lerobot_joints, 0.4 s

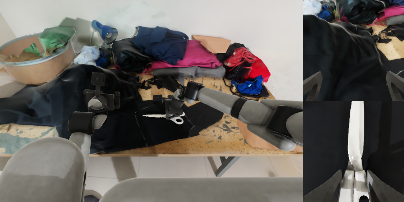R joints -36 20 -52 -78 -16 33 -59, 539 -25 40, 1 31 -95, 100 -2 1, 35. L joints 23 21 10 -142 13 48 -3, 536 249 191, 92 -2 -40, -5 -100 -6, 89. Torso joints 704. Base. Camera 67 59 633, 69 0 -72, 0 -100 0
{"right_j1.pos": -35.6, "right_j2.pos": 19.7, "right_j3.pos": -52.1, "right_j4.pos": -78.2, "right_j5.pos": -15.9, "right_j6.pos": 33.5, "right_j7.pos": -59.2, "right_grip.pos": 38, "left_j1.pos": 23.3, "left_j2.pos": 20.8, "left_j3.pos": 10.1, "left_j4.pos": -142.5, "left_j5.pos": 13.4, "left_j6.pos": 48.1, "left_j7.pos": -2.7, "left_grip.pos": 99, "t1.pos": 704.3, "forward.pos": 0.0, "left.pos": 0.0, "turn_left.pos": 0.0}

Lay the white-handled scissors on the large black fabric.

{"right_j1.pos": -34.0, "right_j2.pos": 18.1, "right_j3.pos": -51.7, "right_j4.pos": -74.9, "right_j5.pos": -17.2, "right_j6.pos": 31.7, "right_j7.pos": -59.1, "right_grip.pos": 0, "left_j1.pos": 23.3, "left_j2.pos": 20.8, "left_j3.pos": 10.1, "left_j4.pos": -142.5, "left_j5.pos": 13.4, "left_j6.pos": 48.1, "left_j7.pos": -2.7, "left_grip.pos": 99, "t1.pos": 704.3, "forward.pos": 0.0, "left.pos": 0.0, "turn_left.pos": 0.0}
